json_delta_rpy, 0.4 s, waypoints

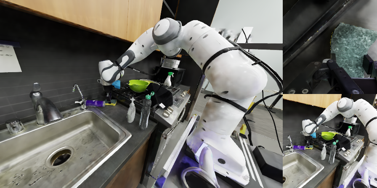R 698 46 -13, -1 -13 -99, -77 64 -7, 48. Camera 73 444 382, 55 -74 -38, -77 -63 13

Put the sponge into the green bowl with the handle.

{"arm": {"position": {"x": -7.1, "y": -14.4, "z": 46.0}, "rotation": {"roll": -0.2, "pitch": 0.2, "yaw": 0.3}, "grip": 0.39}}
